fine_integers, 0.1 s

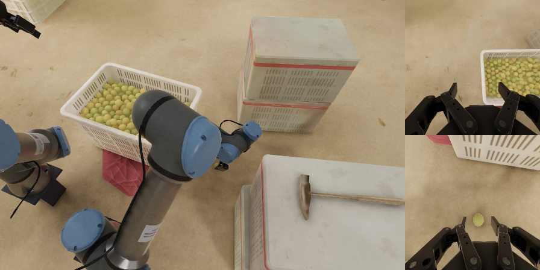R 544 -337 52, -17 34 -93, 90 43 -1, 56. L 347 360 577, 46 10 -88, 22 -98 0, 88. Camera 42 -585 1073, 48 32 -82, 56 -83 0
54365,-33660,5212,-15011,-23608,-2851,5563,34710,36036,57708,-29804,-3307,-7382,8758

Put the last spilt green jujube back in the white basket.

54465,-33620,4471,-15010,-23641,-2877,5601,34711,36038,57713,-29803,-3307,-7382,8760
